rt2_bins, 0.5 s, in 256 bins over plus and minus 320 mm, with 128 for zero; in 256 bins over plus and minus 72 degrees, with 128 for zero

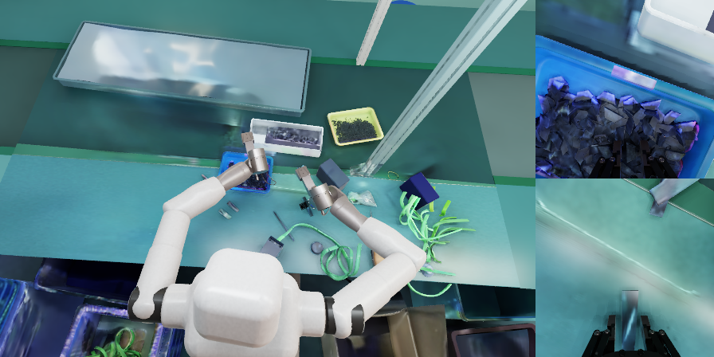R 416 -207 13, 18 9 -98, 43 -90 0, 29. L 549 36 21, 26 9 -96, 31 -95 -1, 22. Camera 23 -46 1250, 38 1 -93, 6 -100 1

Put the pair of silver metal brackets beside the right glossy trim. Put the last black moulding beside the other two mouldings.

0 128 128 129 128 128 128 222 128 128 129 128 128 128 244
